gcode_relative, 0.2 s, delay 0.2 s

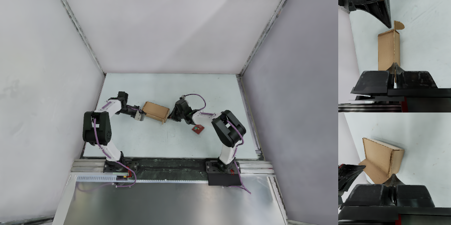R 320 17 60, 50 53 -69, -9 -76 -64, 0. L 327 178 92, 6 -81 -58, -81 30 -51, 2. Camera -179 2 985, 50 2 -87, 1 -100 -1

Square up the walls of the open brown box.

T1 G91 G1 X0.3 Y1.0 Z-1.7
T2 G91 G1 X0.0 Y0.0 Z0.0 A0.0 B0.0 C0.0 S0.0
